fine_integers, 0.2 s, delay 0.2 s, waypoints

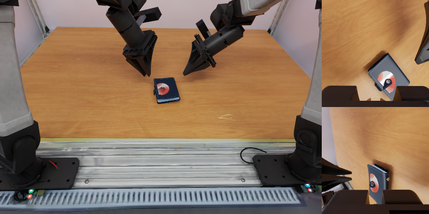R 305 -73 71, -6 79 -61, 6 -61 -79, 0. L 302 57 71, 10 -47 -88, -53 -77 35, 16. Camera -196 31 425, 70 -3 -71, -3 -100 2
30529,-7338,7066,-22308,-996,317,0,30151,5718,7115,25848,-7091,3164,1640

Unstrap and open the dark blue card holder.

29720,-7241,6240,-22386,-862,758,0,29551,5541,7744,23301,-11590,5344,2442
